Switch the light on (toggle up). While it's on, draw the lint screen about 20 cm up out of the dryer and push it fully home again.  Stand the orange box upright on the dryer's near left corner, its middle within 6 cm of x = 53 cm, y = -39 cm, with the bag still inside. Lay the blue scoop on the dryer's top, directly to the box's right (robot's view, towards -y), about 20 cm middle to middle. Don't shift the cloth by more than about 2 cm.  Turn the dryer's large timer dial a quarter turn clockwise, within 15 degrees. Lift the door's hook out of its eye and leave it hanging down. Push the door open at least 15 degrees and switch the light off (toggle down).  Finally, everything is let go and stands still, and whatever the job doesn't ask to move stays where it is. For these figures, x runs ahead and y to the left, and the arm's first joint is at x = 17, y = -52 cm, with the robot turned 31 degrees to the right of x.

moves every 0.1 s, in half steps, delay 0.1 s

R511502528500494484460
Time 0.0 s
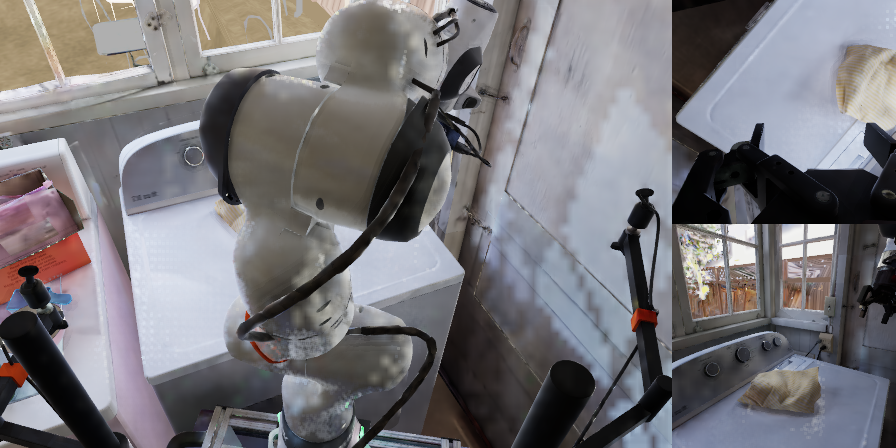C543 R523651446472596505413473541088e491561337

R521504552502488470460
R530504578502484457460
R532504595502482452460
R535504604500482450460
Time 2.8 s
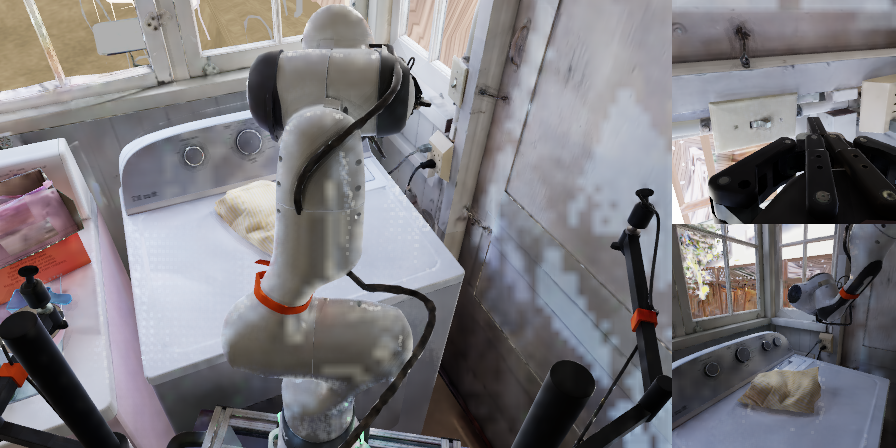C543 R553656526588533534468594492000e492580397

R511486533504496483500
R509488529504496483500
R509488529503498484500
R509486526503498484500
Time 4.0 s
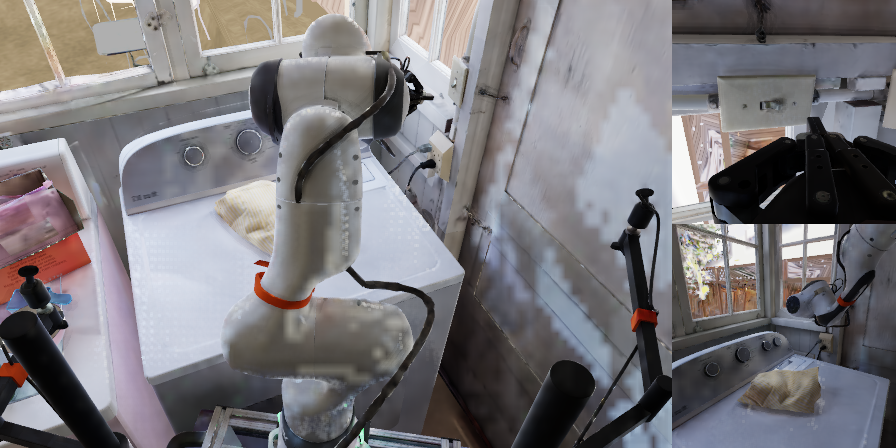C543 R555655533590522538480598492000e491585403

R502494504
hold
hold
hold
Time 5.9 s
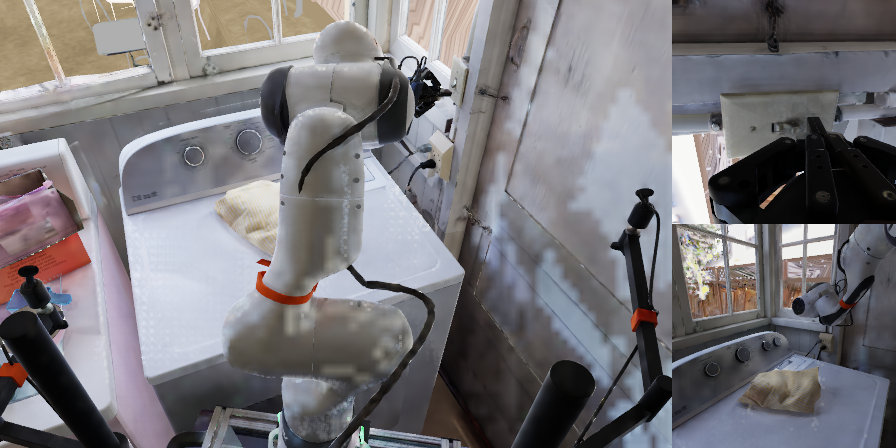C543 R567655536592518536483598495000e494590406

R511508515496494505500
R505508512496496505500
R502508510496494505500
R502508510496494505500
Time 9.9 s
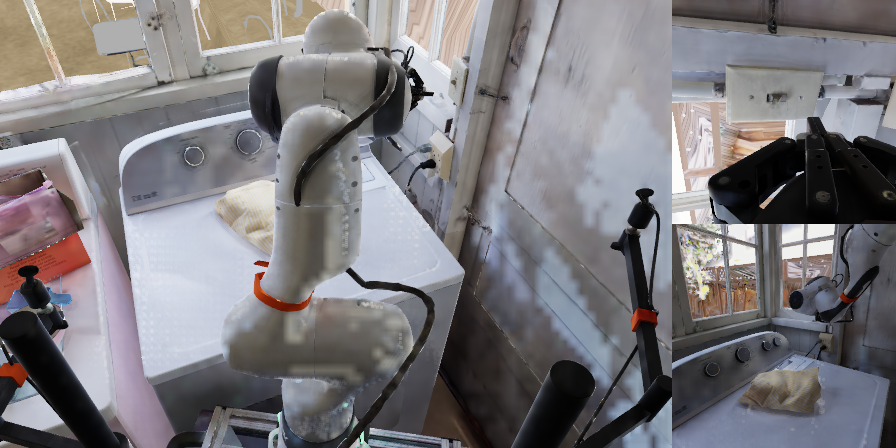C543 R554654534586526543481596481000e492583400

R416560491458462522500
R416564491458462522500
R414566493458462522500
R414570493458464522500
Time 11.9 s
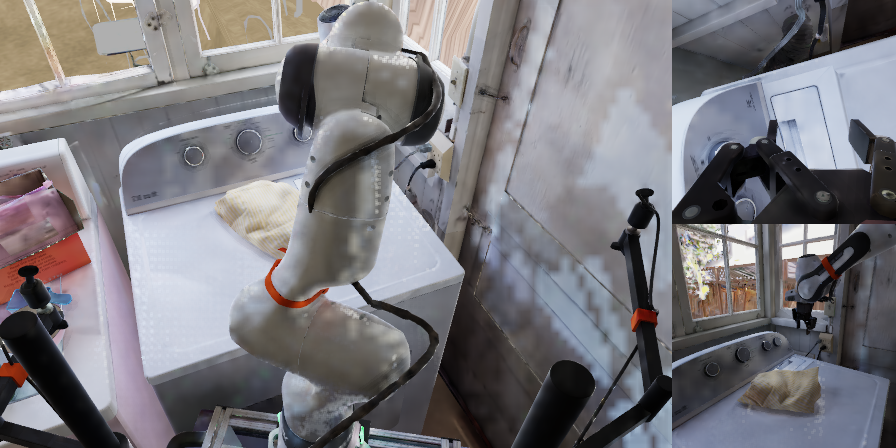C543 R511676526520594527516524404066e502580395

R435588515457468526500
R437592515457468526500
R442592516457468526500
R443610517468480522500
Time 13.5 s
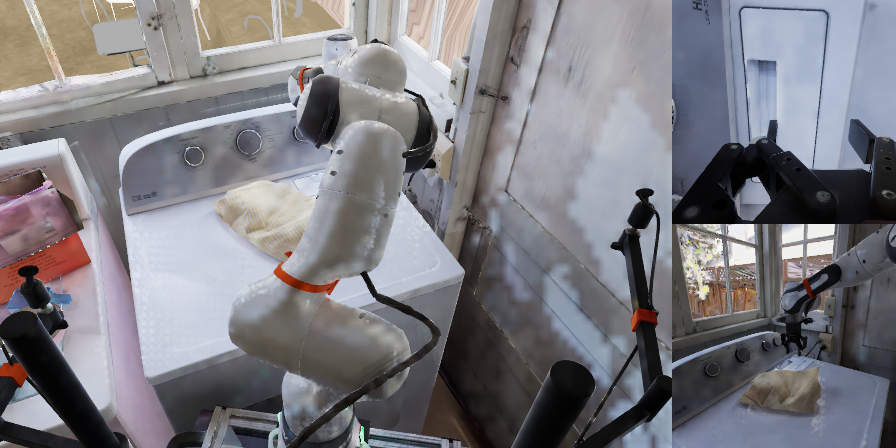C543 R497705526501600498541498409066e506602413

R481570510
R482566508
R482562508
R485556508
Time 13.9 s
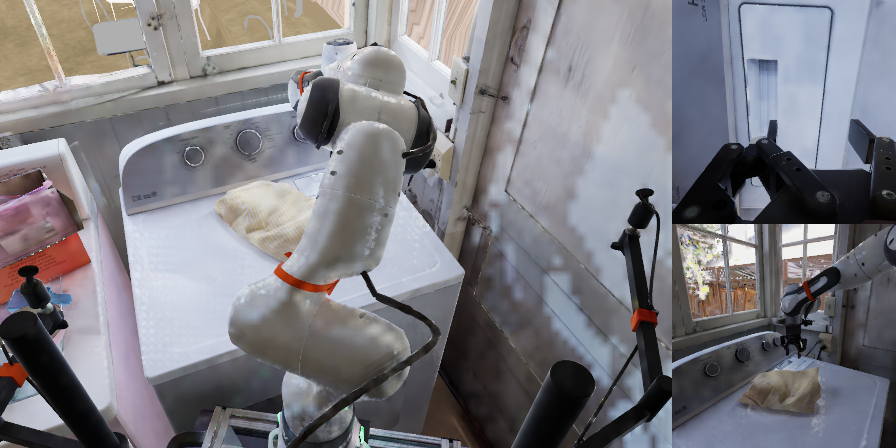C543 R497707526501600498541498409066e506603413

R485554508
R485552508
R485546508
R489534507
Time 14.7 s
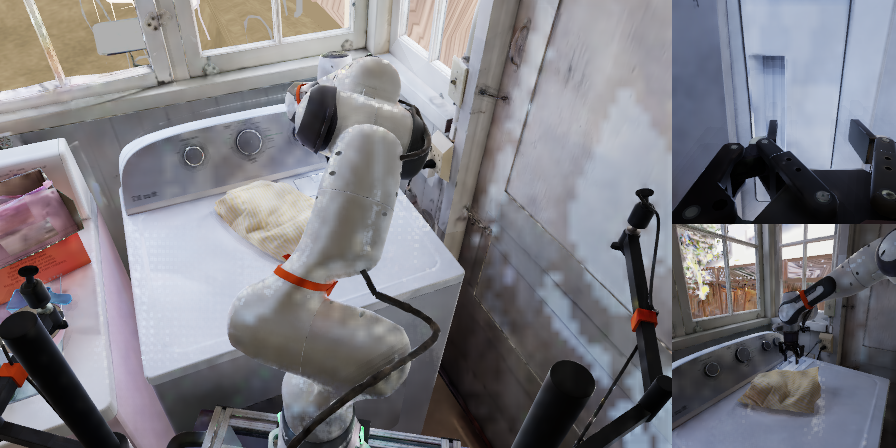C543 R494715527501600498539498408066e505608416

R501494496
R499498492
R499498492
R499498492
R499498492
R499498492
R499498492
R499498492
R499498492
R499498492
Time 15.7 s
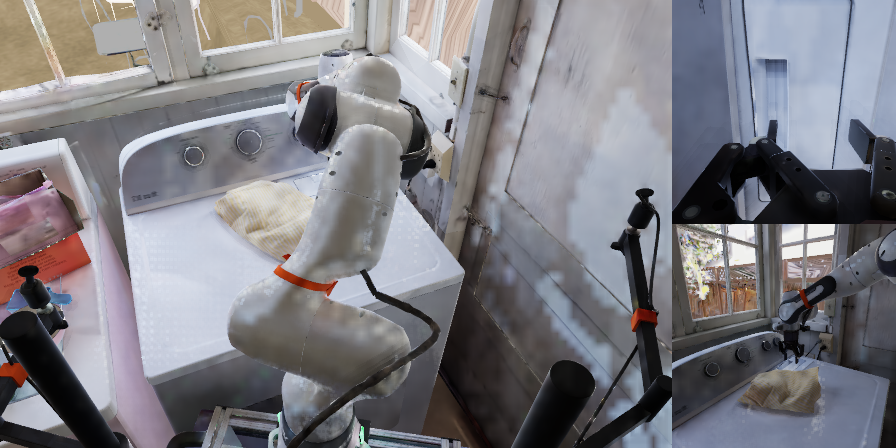C543 R495715528501600498539498408066e505608416

R500498494
R500496494
R500496497
R501496498
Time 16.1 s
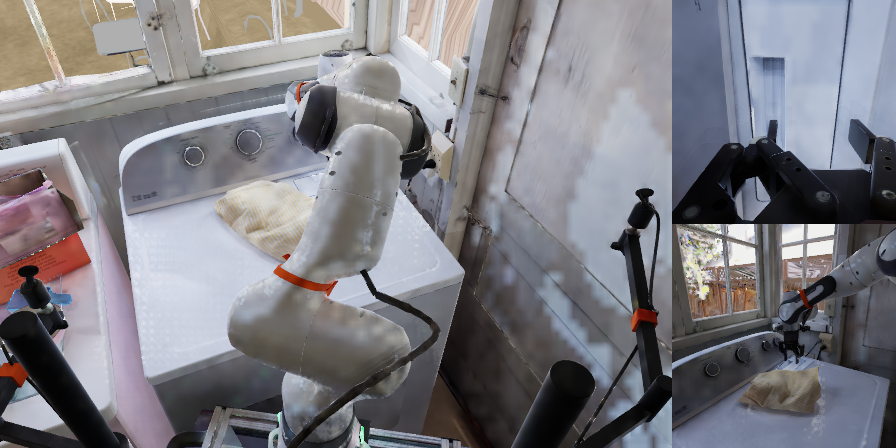C543 R494715527501600498539497408066e505608416

hold
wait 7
R497506500
R497512500
R497516500
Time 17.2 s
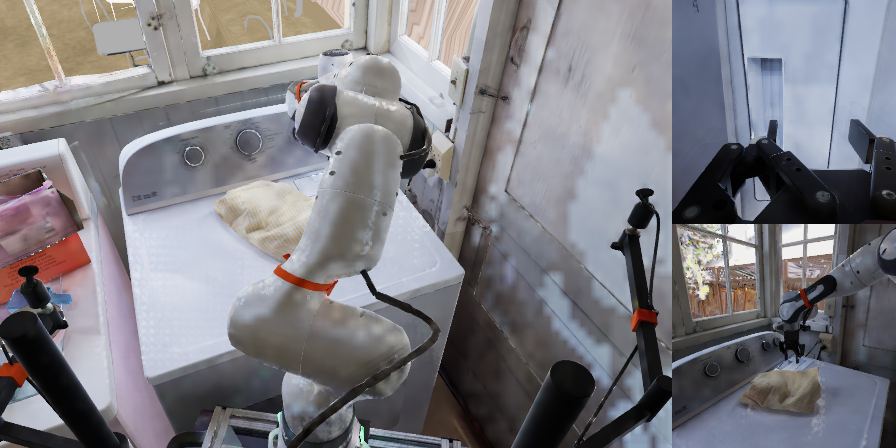C543 R495714526501600497539497408066e505607416

R499520502
R500522506
R501522508
R501526511
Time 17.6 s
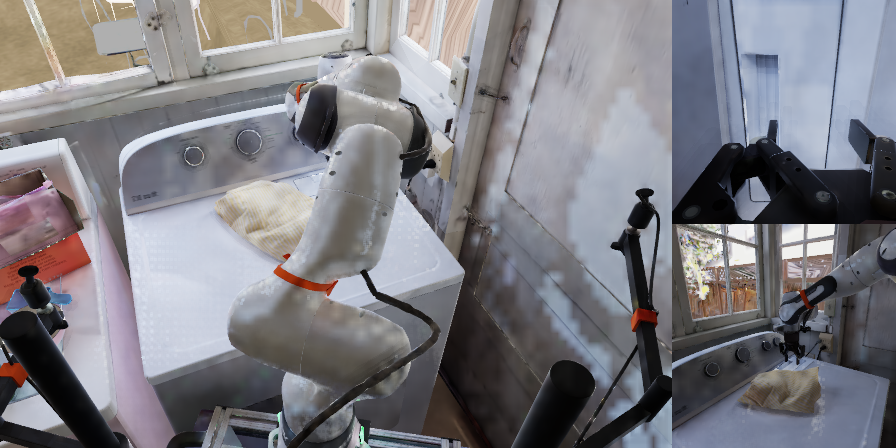C543 R495716525501600496539496408066e505607416

R501530514
R501530514
R501532517
R503534518
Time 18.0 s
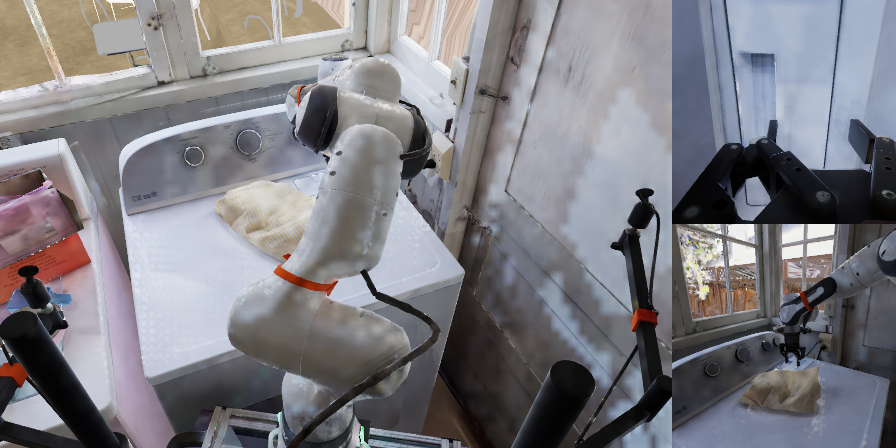C543 R495717524501600495539495408066e505608416

R502532520507500501500
R500532521507500501500
R500532521506500500500
R502530520506500500500
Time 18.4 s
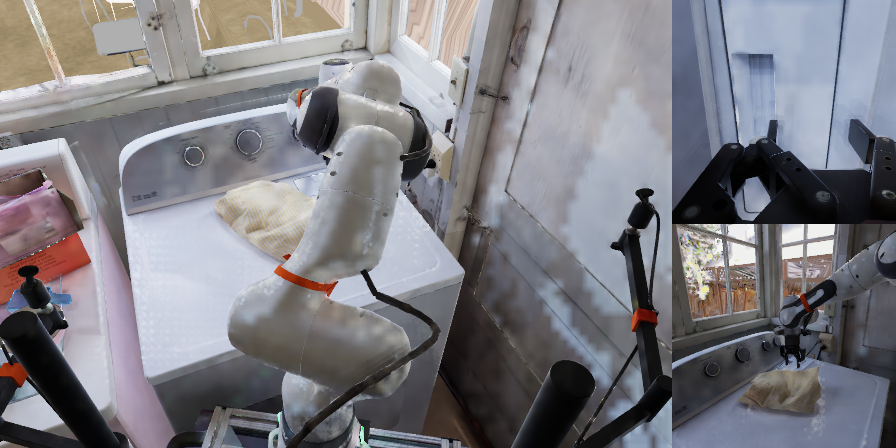C543 R495720524500600495539495408066e505609416

R502532523507500498500
R502534523507500498500
R502534523507500498500
R502538523507500498500
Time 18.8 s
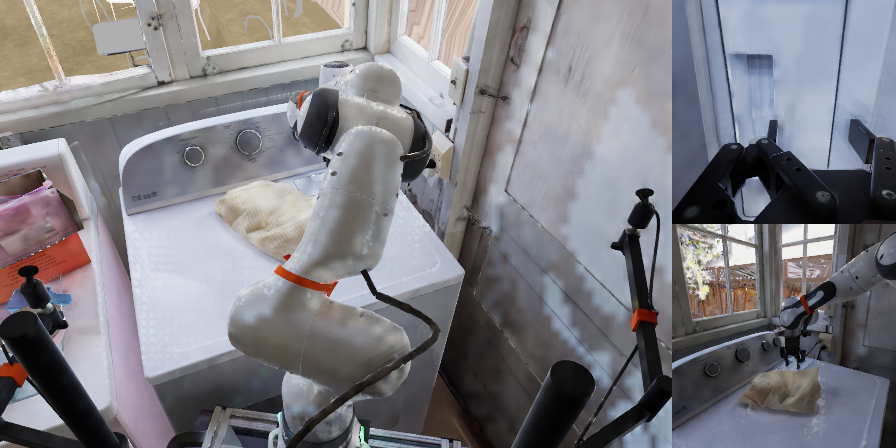C543 R495721524500600495539495408066e505609417

R503544521507500498500
R502548520507500498500
R503554518
R500500500500500500500
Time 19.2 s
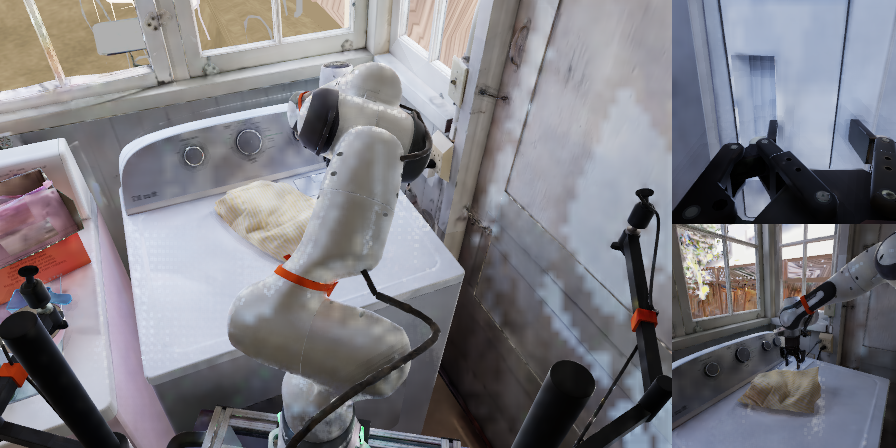C543 R495721524500600496539496408066e505610417

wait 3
R500500500500500500493
R500500500500500500493
R501500498500500500489
R500502497500500500494
R500502497500500500460
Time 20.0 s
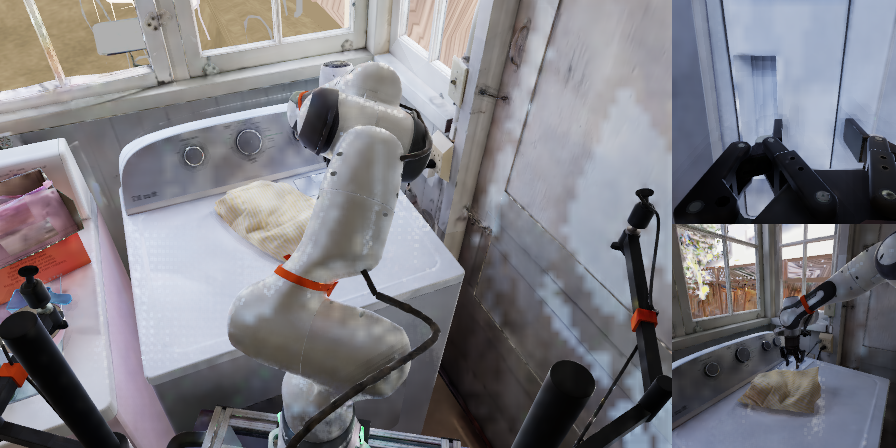C543 R495721525500600496539496408056e505609417

R500504497500500500460
R500504497499500502460
R501508496497500500460
R501508496497500500468
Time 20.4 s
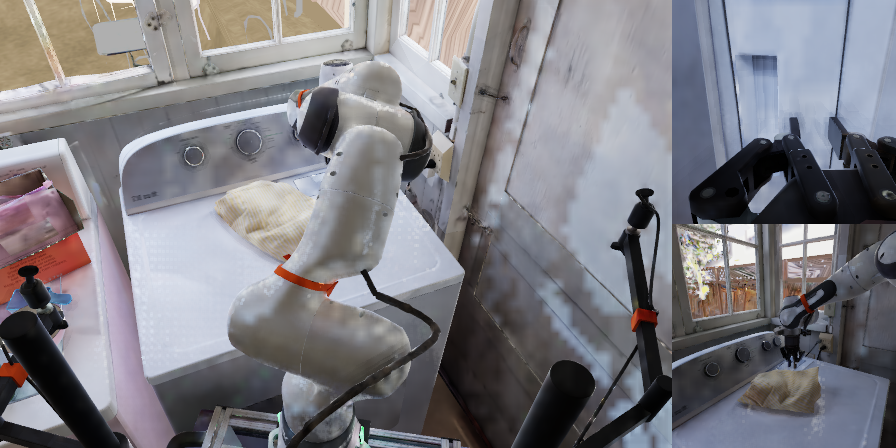C543 R495720525500600496539497408027e505609416

R501510496498500499477
R500510497498500499487
R501508498
R500508500
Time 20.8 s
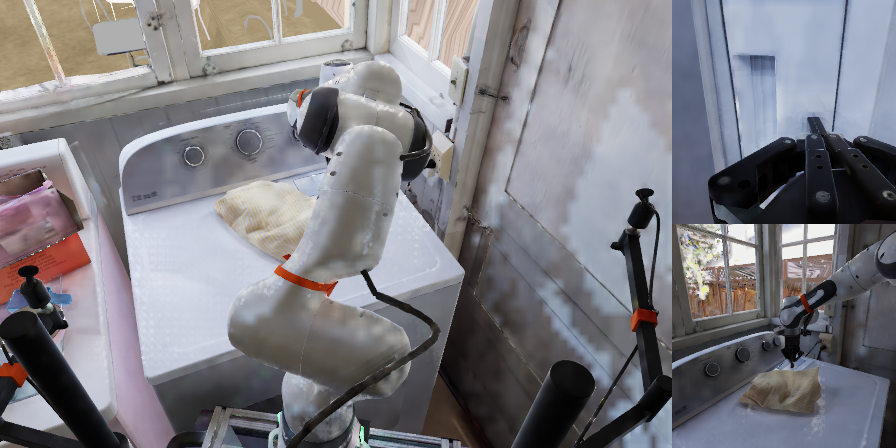C543 R495720525500600496539496408000e505609416

R500508500
R500508500
R500508500
R500508500
R500508500
R500508500
R500492500
R500474500
R500426500
R499380502
R498338506
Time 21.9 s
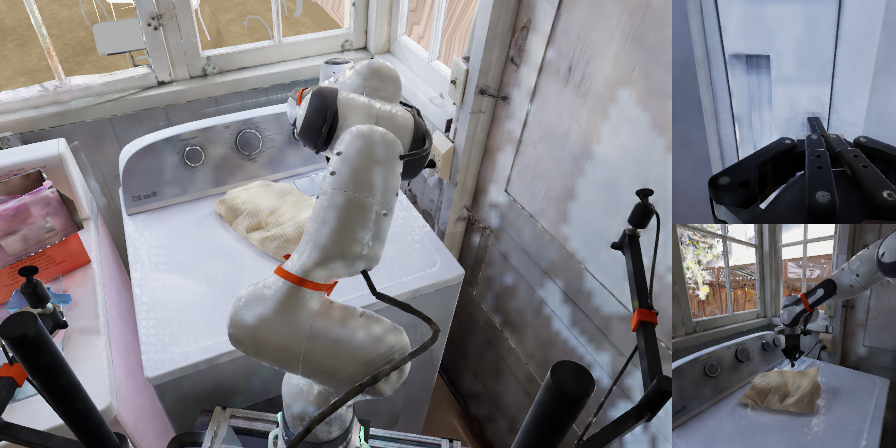C543 R495718524500600494538495408000e505607416

R496316507
R494360508
R494366508503496503500
R495368509503496503500
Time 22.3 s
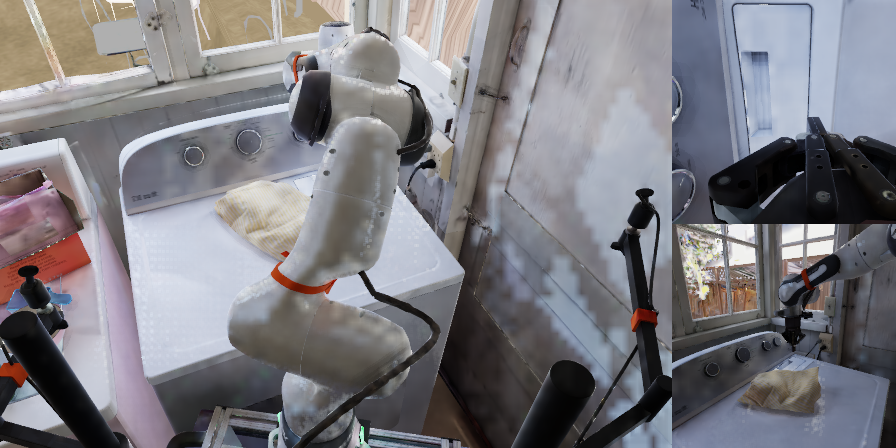C543 R495695523502600495537494407000e503598411

R495354512502496504500
R495336512503496503500
R494374513503496503500
R493420515503496503500
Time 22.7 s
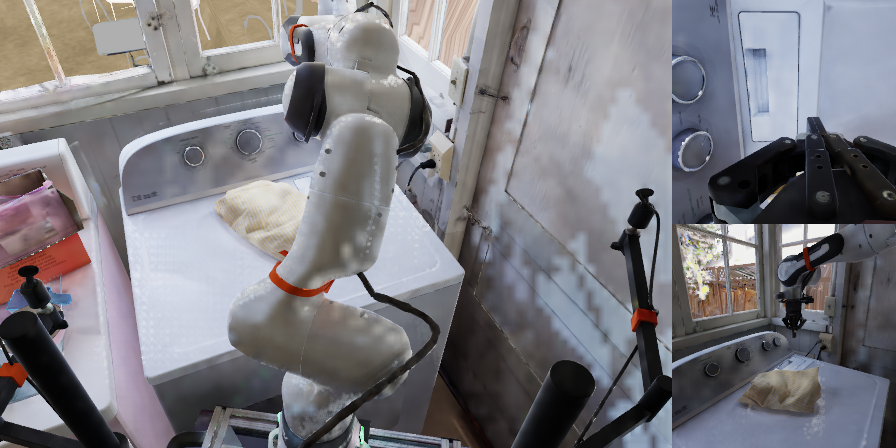C543 R496676523502600494537494407000e502593408

R493464515503496503500
R494488516502496504500
R497494516502496504500
R497492516502496504500
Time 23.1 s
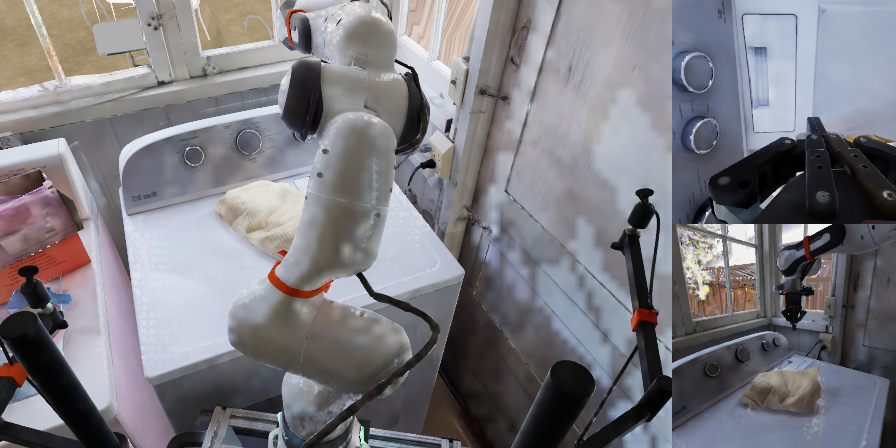C543 R495670523502600494537494407000e501592407

R497492516
R497492513
R497496510
R498498506
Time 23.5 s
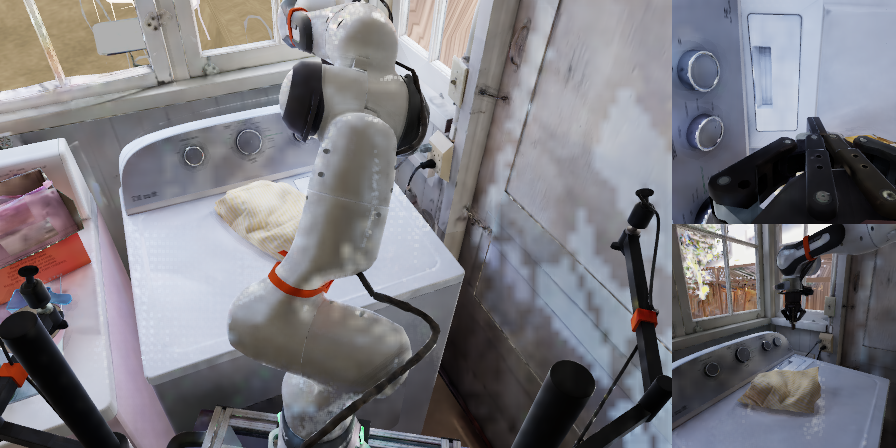C543 R495669524501600495539495408000e501593408

hold
hold
hold
hold
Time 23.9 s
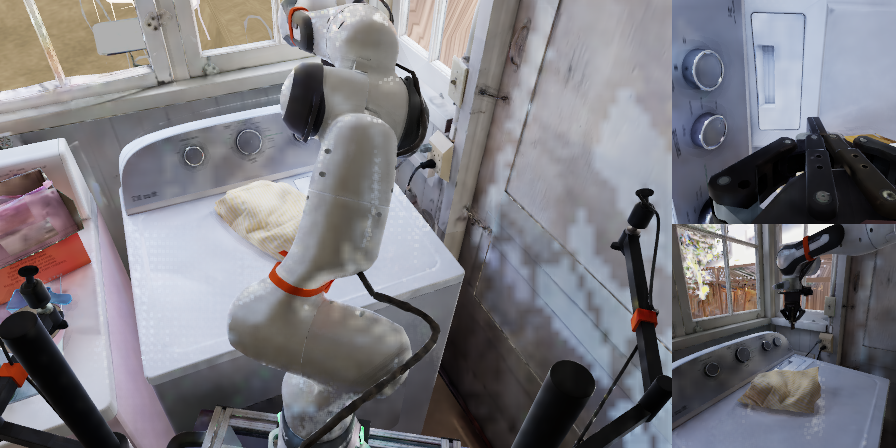C543 R495669525500600495539496408000e501594408

hold
R501530498501500498540
R503560500501500498540
R503584503501500498540
R505600507503500500540
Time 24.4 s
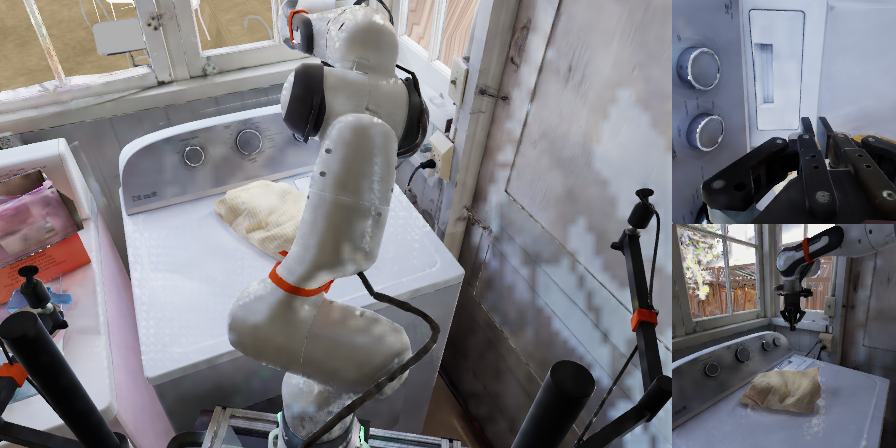C543 R494672524499600494539495408016e501595409

R509606508504502498540
R512602508505502497537
R512600508505502494528
R512598508505502494519
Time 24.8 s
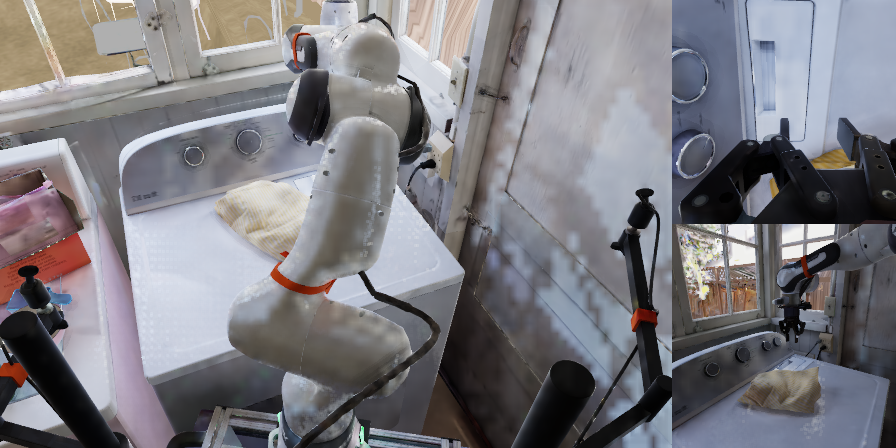C543 R493687525497600493539495408052e503599412

R512596508506502492510
R513598509506502492500
R511592509506502492500
R511574509506502492500
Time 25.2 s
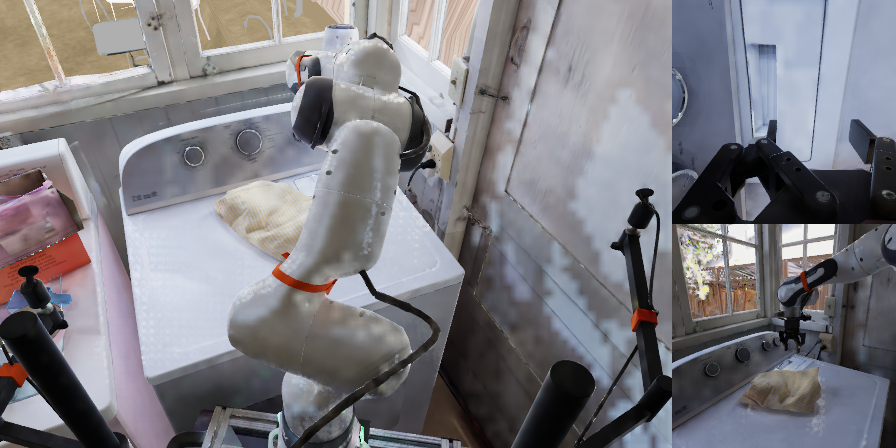C543 R494702525496600493540495408067e504603414

R509564508505502491500
R509552508506502490500
R508546509508502491500
R508532509508502491500
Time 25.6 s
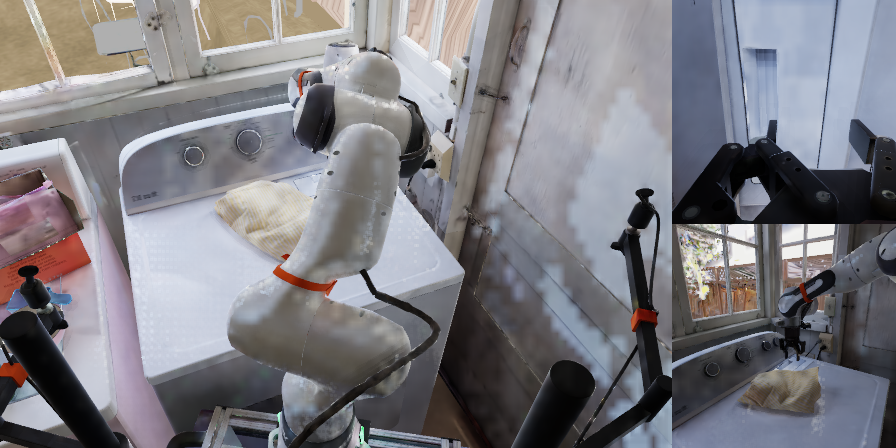C543 R494711525496600493540495408067e504607416

R508528506506502492500
R509526505505502491500
R509526505505502491500
R509528508506502490500
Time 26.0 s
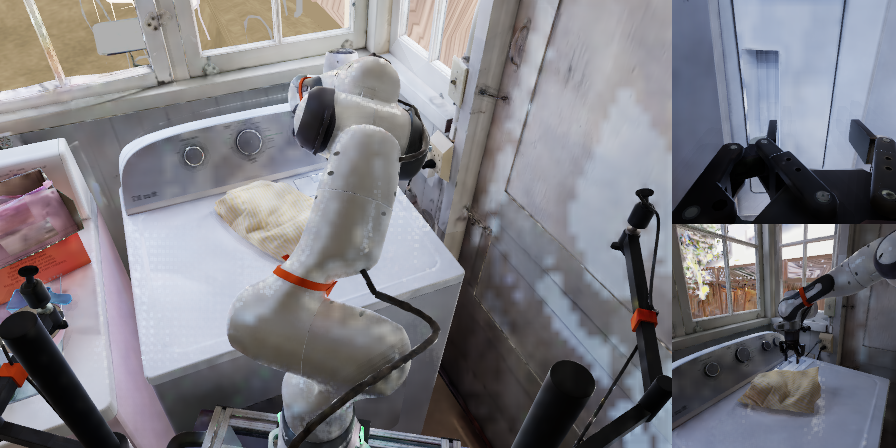C543 R494715525496600493540495408067e504609417

R509528508508502491500
R508528509508502491500
R508524506506504492500
R509518505506504492500
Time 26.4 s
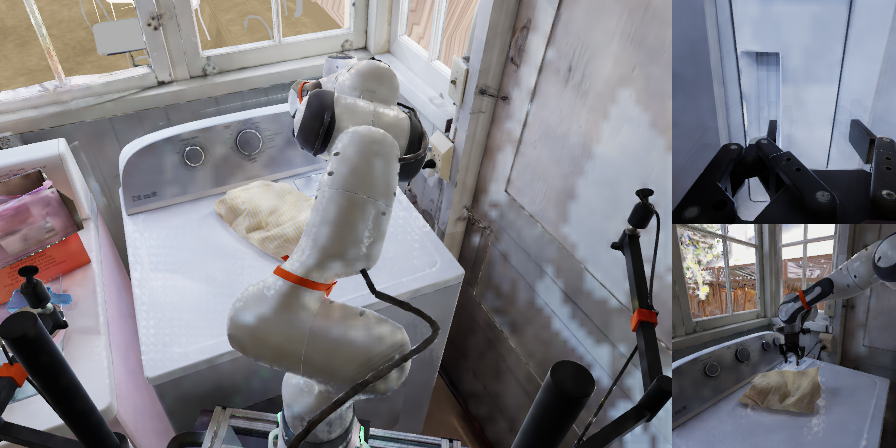C543 R494718525497600493540495409067e504610417

R509512505506502492500
R508508506505502491500
R508506506505502491500
R508506506505502491500
R509506505505502491500
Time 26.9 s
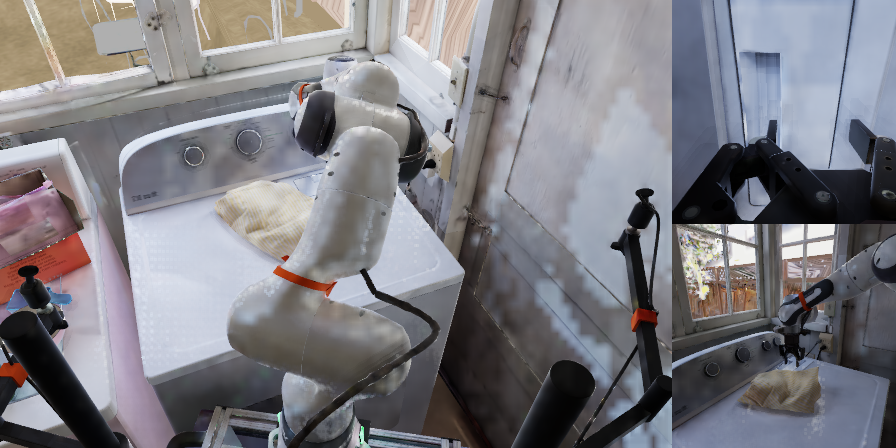C543 R494719525497600493540495408067e504611418

R507506504505502494500
R504504501504502495500
R504502498
R503498497
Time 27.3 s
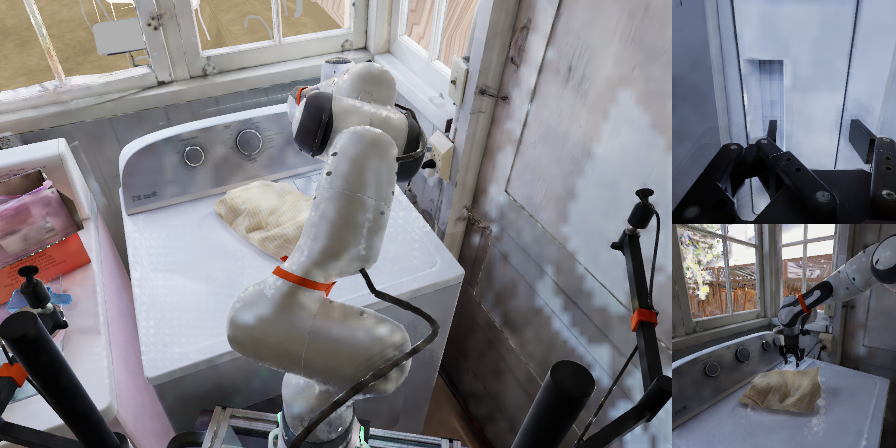C543 R495720527499600495539496408067e503611418

R501494496
R501494496
R501492496
R501494496
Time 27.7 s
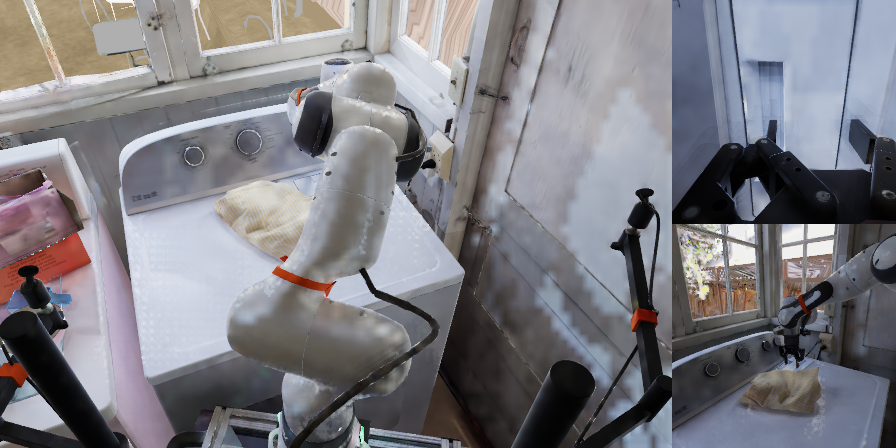C543 R495720527500600496539496408067e503611418

R500496497
hold
hold
hold
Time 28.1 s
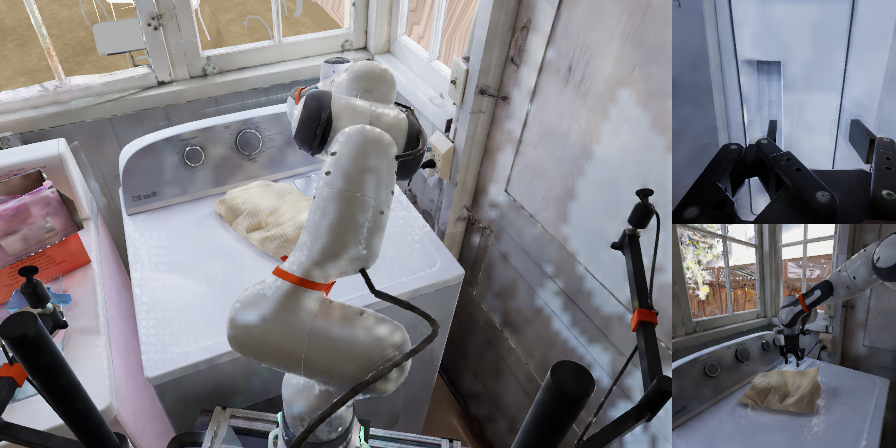C543 R495720526500600496539496408067e503610417

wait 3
R500506503
R499512504
R500516506
R499522507
R498526509
R497530510
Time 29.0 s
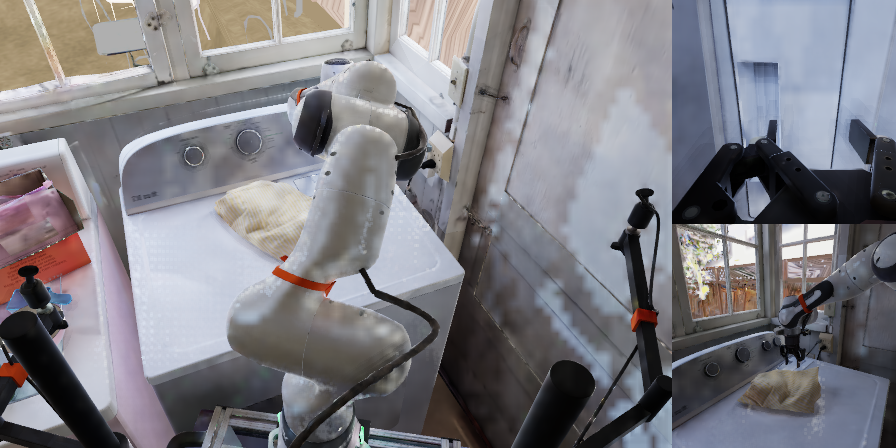C543 R496720526501600495539495408067e503610417

R494532510
R495534512
R495534512
R495532512
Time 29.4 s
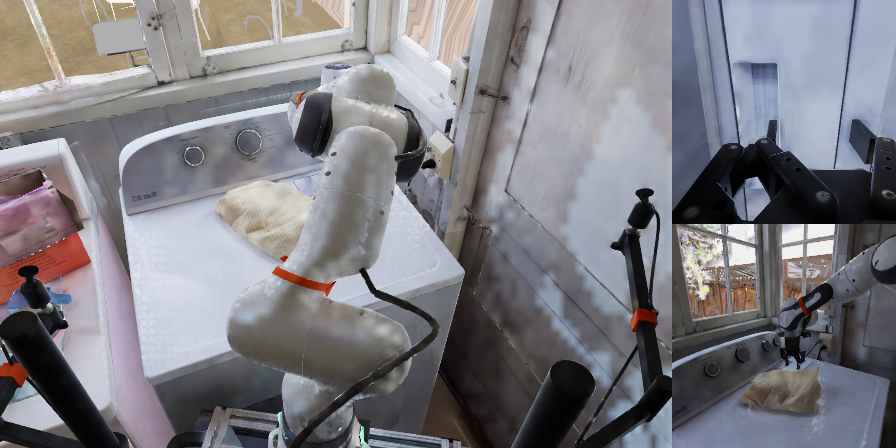C543 R496723525500600495539495408067e504611418

R500500500
hold
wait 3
R500500500500500500493
R500500500500500500493
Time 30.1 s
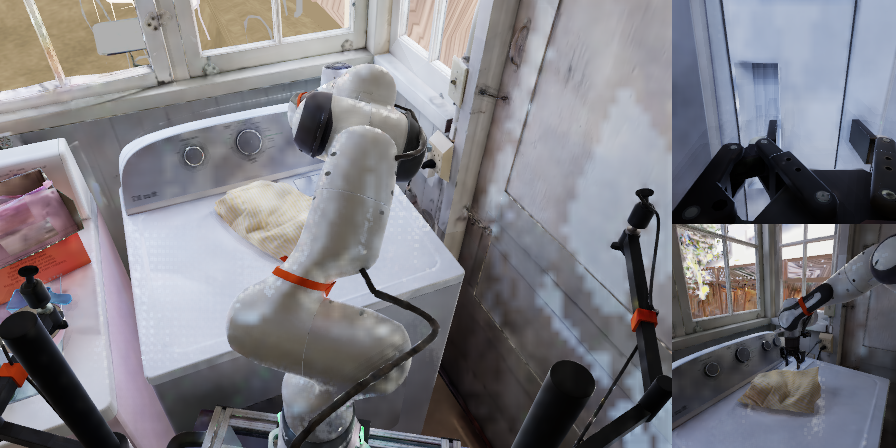C543 R496723526500600496539496408066e504611418

R499500502500500500488
R499502502497500500494
R500502500497500500460
R501506496496500499460
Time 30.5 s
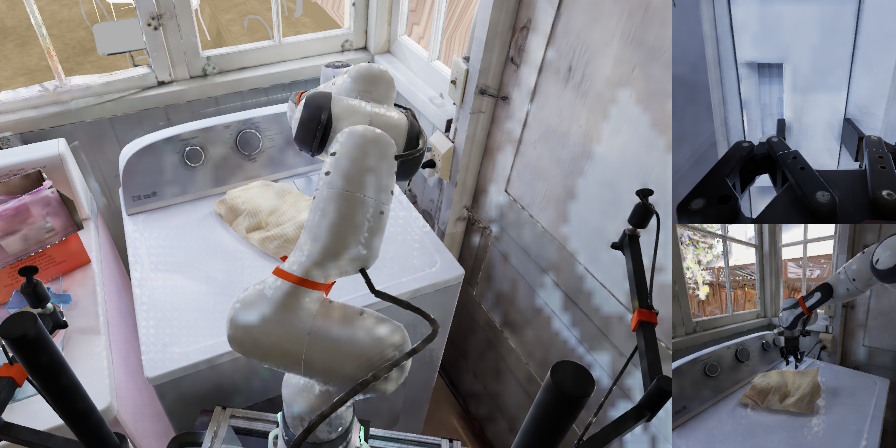C543 R495722527500600497539497408053e503611418

R502506494496500499460
R502506494496500499460
R502506494496500499460
R502506494
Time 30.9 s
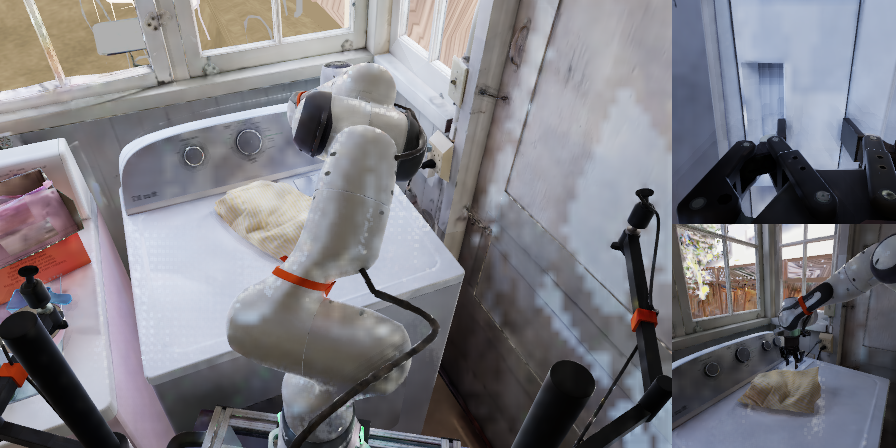C543 R495722527500600497539497408052e503610417

R502506494
R502506494
R502506494
R502506494
R502506494
R502506494
R502506494
R502506494
R502506494
R502506494
R502506494
R502486494
R502468494
R502420494
R502372494
R502332494
R502358494
R502352494
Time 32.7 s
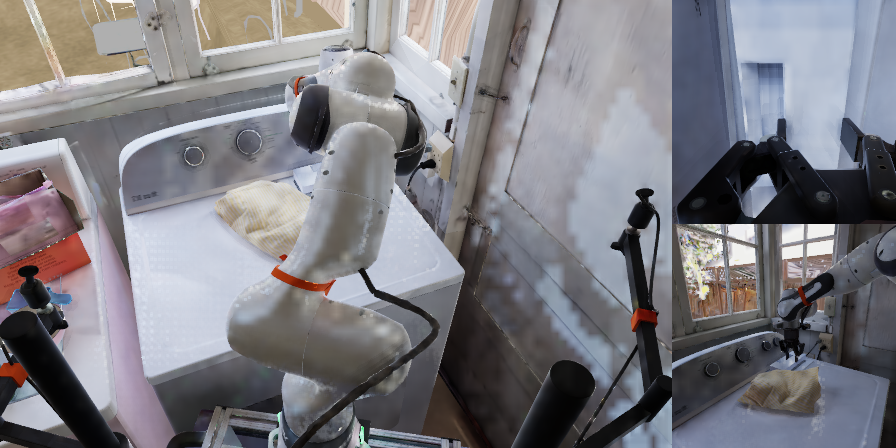C543 R495709527501600496538495408052e502606416

R502352494
R502340494
R502326494
R502320494
